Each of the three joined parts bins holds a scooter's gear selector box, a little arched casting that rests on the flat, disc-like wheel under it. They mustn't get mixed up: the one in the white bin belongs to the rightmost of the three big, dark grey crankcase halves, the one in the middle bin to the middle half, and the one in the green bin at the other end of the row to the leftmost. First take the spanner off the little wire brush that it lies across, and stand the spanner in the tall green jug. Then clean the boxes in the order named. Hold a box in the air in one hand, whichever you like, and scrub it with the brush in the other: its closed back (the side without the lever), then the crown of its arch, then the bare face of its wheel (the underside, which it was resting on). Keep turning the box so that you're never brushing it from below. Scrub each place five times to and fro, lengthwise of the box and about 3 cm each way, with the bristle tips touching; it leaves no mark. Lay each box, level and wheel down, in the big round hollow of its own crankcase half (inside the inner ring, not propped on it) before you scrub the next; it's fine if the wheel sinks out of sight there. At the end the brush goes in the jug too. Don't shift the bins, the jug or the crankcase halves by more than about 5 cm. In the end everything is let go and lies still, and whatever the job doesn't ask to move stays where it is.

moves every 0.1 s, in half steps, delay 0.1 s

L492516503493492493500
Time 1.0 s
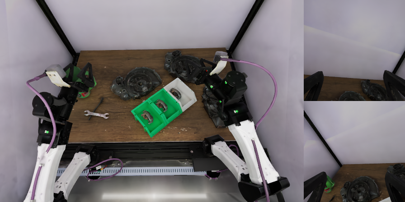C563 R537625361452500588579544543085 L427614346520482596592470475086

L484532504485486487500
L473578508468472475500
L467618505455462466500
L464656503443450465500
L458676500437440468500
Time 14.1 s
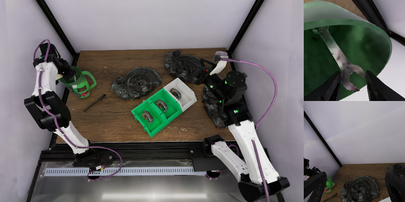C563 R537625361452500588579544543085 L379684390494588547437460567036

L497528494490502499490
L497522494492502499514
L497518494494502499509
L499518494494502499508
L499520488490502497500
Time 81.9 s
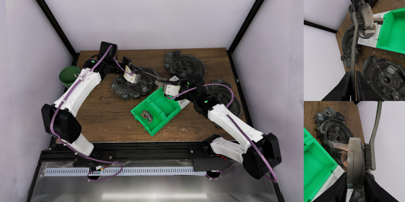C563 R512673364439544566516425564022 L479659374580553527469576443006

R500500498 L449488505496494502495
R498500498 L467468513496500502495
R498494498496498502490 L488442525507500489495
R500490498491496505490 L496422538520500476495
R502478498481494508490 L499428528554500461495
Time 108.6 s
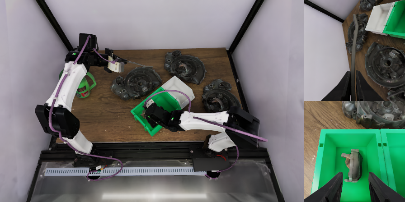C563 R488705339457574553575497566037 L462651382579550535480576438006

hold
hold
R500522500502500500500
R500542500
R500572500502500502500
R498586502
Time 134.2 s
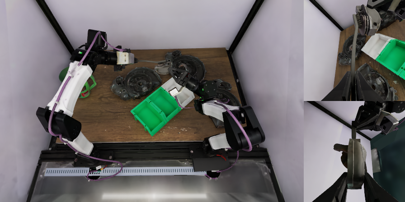C563 R511649367417469547495421439022 L476641375584546528498555416006

L444514477498494500495
L472506481500498502495
L509494489
L542488498504510500495
L558484503504512500495
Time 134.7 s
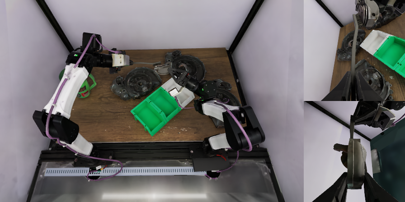C563 R511649366417469546496421439022 L471643374583546530501553415006

L530492499504508500495
L491504493
L459510482500498500495
L446512477500496500495
R498498498 L445500489
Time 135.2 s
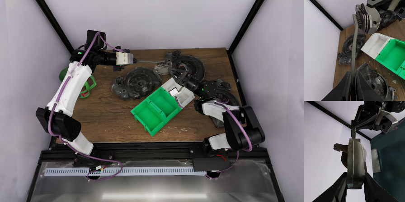C563 R511649366417469547495421439022 L472643375584546529500553415006

L457482506
R493506505488496499490 L453470526502492504495
R485512513474490498490 L440464545499484506495
R465532531440482494490 L410478542492470517495
R446548545408474491490 L385494531487458527495
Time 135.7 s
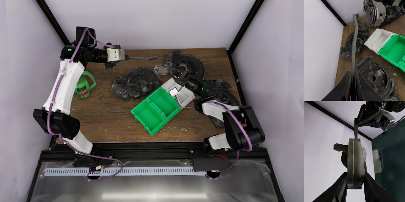C563 R510649369417473548495417445022 L463637380581547535506553416006

R431568554383472487490 L368508514487452537495
R427588553365472483490 L361514501488450543495
R427612553351478478490 L358520493489452549495
R427636549342482473490 L355516486491454553495
R430652540336488471490 L351512478493454556495
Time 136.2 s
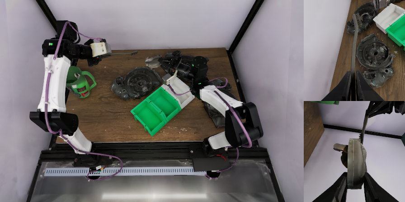C563 R499651381411503546494400494022 L443638382561563549518549415006

R435652526334494468490 L346510474492456560495
R440648515336502467490 L336512469492456564495
R443640503338508467490 L329504464492456568495
R449642489345514465490 L317502459489454575495
R454644476347518466490 L308500452485454579495
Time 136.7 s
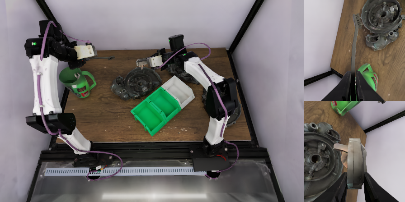C563 R484672400419554524479435573022 L415641379520581556525551418006

R466640461368518472490 L314502453481456579495
R477632448388516475490 L320504453475460576495
R494608433415510486490 L347508462474466566495
R498574438440504494490 L368510470475472556495
R497540443461500504490 L404508477480480542495
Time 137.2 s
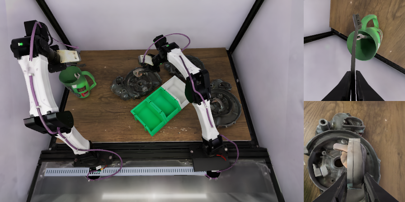C563 R479697402432574502483482597022 L389643374478586546525550417006

R495524449471496509490 L429500481485486531495
R493518449473494510490 L451494485492492523495
R490498455477494512490 L463494489494494518495
R488488461479494512490 L471494489495496514495
R488488459479494512490 L475494490497496512495
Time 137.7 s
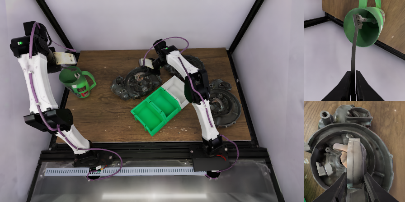C563 R480702401434575500484486598022 L383644372468586540524548416006

R490488457479494512490 L475494492497496512495
R490488457479494512490 L475494492497496512495
R490488459479494512490 L479494492497496510495
R490486461481494512490 L486496495499498508495
R487482467485494513490 L492496497
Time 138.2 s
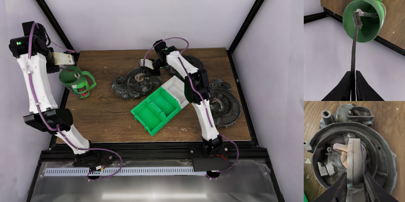C563 R480703400434575497484490598022 L380644371464585538523548415006

R486482473489494513490
R490480481493496511490
R491478491497496510490
R496478498501498506490
R498480502
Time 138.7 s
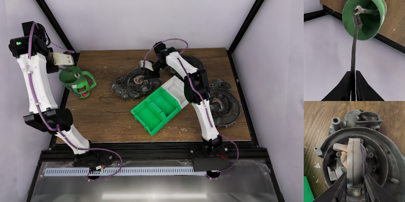C563 R479703396431571490482496598022 L380644371463585538522548415006

R500482504
R499488506 L502496500
R499496506 L502496498
R501504506 L502494498
R501506506 L502496498
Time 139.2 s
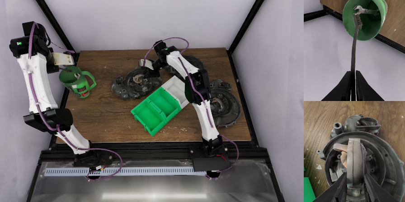C563 R478700396430570491482494598022 L380644372463585538522548415006

R501506506 L502496498
R502506504 L502498500
R500506504
R500506504
R502504504
R500504504
R500504504
R498522504
R494538503
R490568503
R490598499
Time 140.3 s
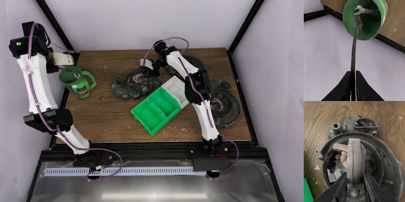C563 R478701397429570493482492598022 L380644371463584538522548415006

R492602495494500497490
R492596497494500497490
R494586497494500495490
R496578496494502495490
R499566492492502495490
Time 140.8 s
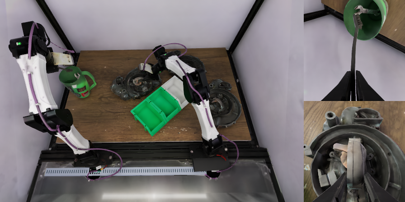C563 R477710397428569493481490598022 L380643371463584539522549416006

R501558490492502495490
R501550490490502495516
R501550488490502495516
R503550486489502493515
R507554485487502491500
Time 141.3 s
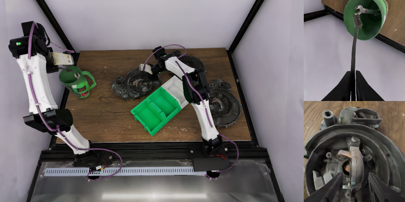C563 R476710398426568495481488597036 L380643371463584539522549416006

R510556483487502489500
R510554483487502489500
R509548487489502489500
R509530493493502491500
R508514497497502494500
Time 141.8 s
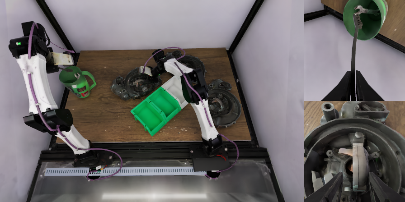C563 R476716397428569492481493598037 L380643371463584539522549416006

R506504497
R504502496
R504500496
R502498496
R502498496
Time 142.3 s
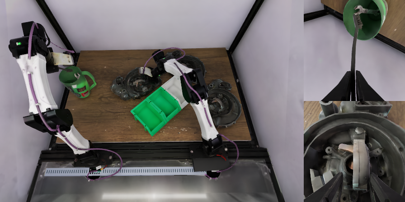C563 R476717397429570492482493598037 L380643371463584539522549416006

hold
R500496498
R498494500
R498494500
R498494500
R498474502502498502507 L501516508494500497495
R497456506502498502507 L502530516490500497495
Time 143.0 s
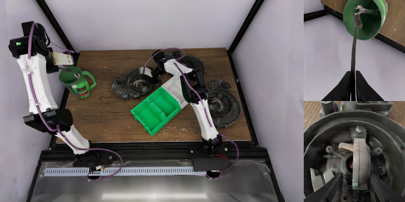C563 R477718396430571491482494598039 L380643371463584539522549416006

R499418506502498502511 L501564530480500494495
R501380510506498505507 L500596540471502491495
R519356486508498505508 L496618544465500491495
R538344459508498505500 L496626540463500491495
R549344444510498505506 L499624532463500491495
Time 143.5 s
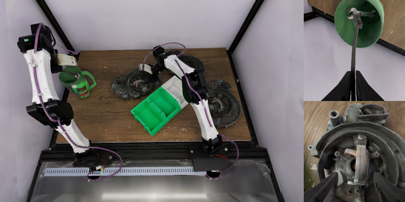C563 R478706393432572487482500598053 L378658378466591525524534409006

R550350442511498507500 L500622524465500491495
R540392460511498507506 L502618518465500491495
R532434475508500505500 L503614512467502491495
R523468494506500505500 L505604507469502493495
R516484505506500505500 L506594503472502493495
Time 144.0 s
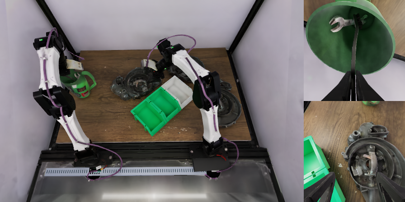C563 R484687382431572489482498598060 L377678383471595508526516405006

R511480511508498505500 L508576499476502494495
R509476515509498507500 L508564497480502496495
R507476515511498507500 L509546495484502497495
R506474519511500507500 L509534493488502497495
R504474516511500507500 L507528493490502497515
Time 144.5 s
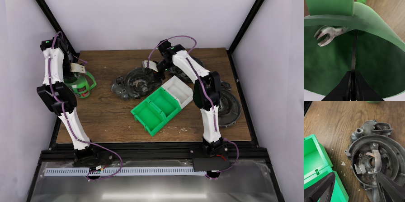C563 R485688382432572488482499598060 L377685384473596502526509404006

R501476514509498507500 L507526493490500497515
R495476510509498507500 L507526493490500497513
R491478505507498507500 L507526493490502499500
R494482503506500505500 L507524493490502499500
R494486503 L507518493492500499500
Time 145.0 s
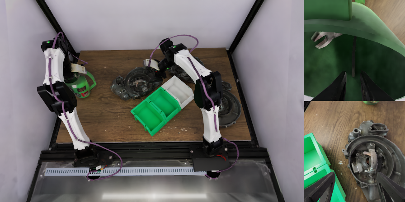C563 R486686383430571490481496598060 L377687384473596500526507404020

R496494502 L502508498
hold
R498506500 L498498496
R498506498 L498496496
R498506498 L498496498
R500506498 L498496498
R500506500 L498496498
R502506500 L498498498
R500506500
R500506500
R500506500
R502506500
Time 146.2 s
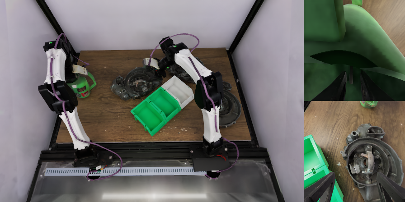C563 R486684384429570491482494598060 L378689384473596497526504403020

R502504500
R500504500 L500480498506502501500
R500504500 L500460496510502501500
R500504500 L503418490522502504500
R502504500 L505376486535502507500
R500504500 L508338477545502510515
R500504500 L509324469549502511515
R500504500 L509344467545502510528
R500504500 L509368469539502508520
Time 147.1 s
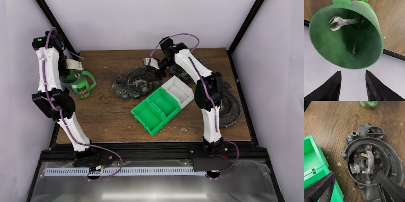C563 R486684384429570491482494598060 L379665379468593518525526407041

R500504500 L506404478529502507519
R500504500 L503426484524502504507
R502504500 L503448494518502504500
L500460498514502501500
R500504500 L500466502514502501500
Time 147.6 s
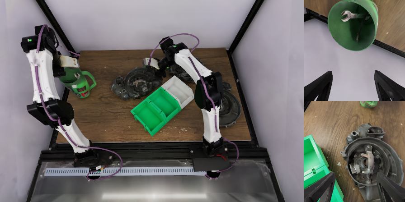C563 R486684384429570491482494598060 L380656375466591526524535409060

L500466502514502501500
L500466502514502501500
L500466502514502501500
L500468504514502501500
L498474504512502501500
L497486506508500501500
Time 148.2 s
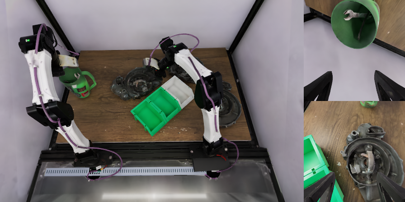C563 R486684384429570491482494598060 L380653374466589529524538411060

L497498508
L499504510
L499506508
L499506506
L500506504
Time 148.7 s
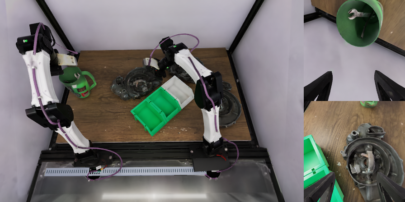C563 R486684384429570491482494598060 L380651375465588532523541412060

L500508502
L500506502
L500506502
L500506502
L500506502
L500506502
L500506500
L500504500
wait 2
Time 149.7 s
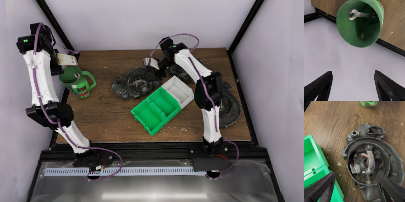C563 R486684384430570491482494598060 L380651375465588532524541412060

hold
hold
hold
hold
hold
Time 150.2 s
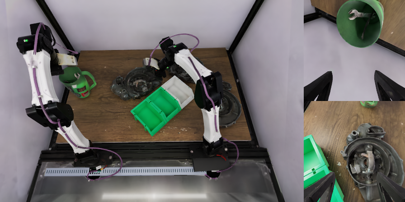C563 R486684384430570491482494598060 L380651375465588532524541412060

hold
hold
hold
hold
hold
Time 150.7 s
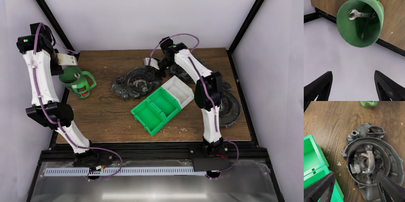C563 R486684384430570491482494598060 L380651375465588532524541412060

done
